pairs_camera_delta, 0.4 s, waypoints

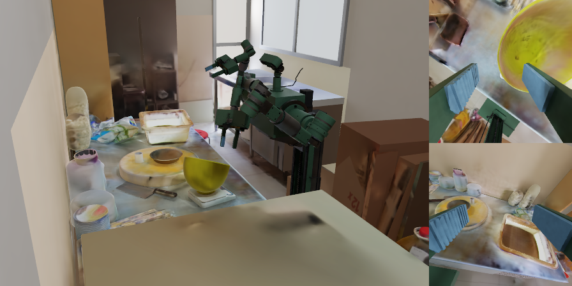R -23 -420 2273, -88 44 -19, -43 -55 72, 86. L 61 7 1671, -16 98 -6, -80 -10 59, 58. Camera 843, 0 -94 -34

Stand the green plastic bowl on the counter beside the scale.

R: position x=+0 y=+0 z=+0 rotation rx=+0.0 ry=+0.0 rz=-0.1 | L: position x=+1 y=+11 z=-1 rotation rx=+0.2 ry=+0.2 rz=-0.2 grip=-2
